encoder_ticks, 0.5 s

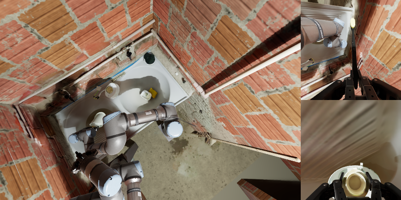R joints -22 -152 -70 -59 77 286, 442 321 -123, 14 -25 -96, 60 79 -12, 57. L joints -113 -41 -117 -86 134 168, 219 235 505, 55 52 -65, -17 84 52, 14. Camera 134 -164 1201, 15 -10 -98, -59 -81 -1
1801,323,1249,1374,2923,5298,57,764,1582,713,1067,3569,3956,14

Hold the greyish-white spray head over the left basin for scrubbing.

1821,281,1287,1386,2835,5429,16,764,1582,713,1067,3569,3956,0
